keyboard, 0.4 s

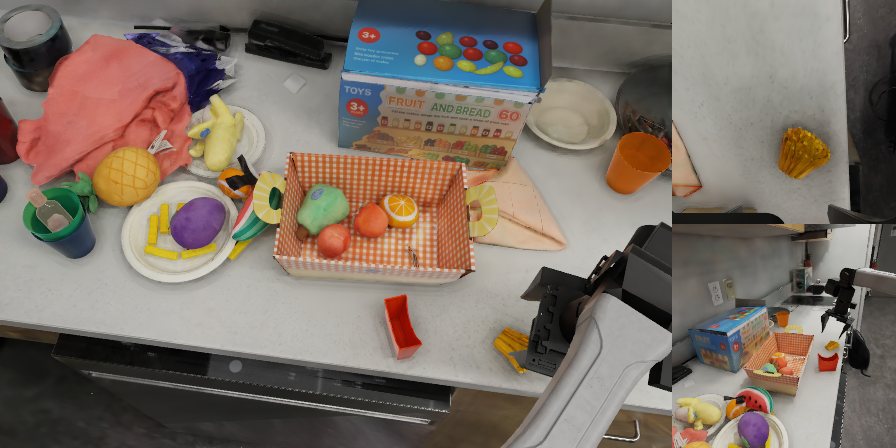R 239 688 254, 1 98 20, -30 20 -93, 74. Camera 769, 0 86 51, 100 0 0

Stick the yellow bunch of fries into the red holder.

> a1 f1 w2 i2 e11 j10
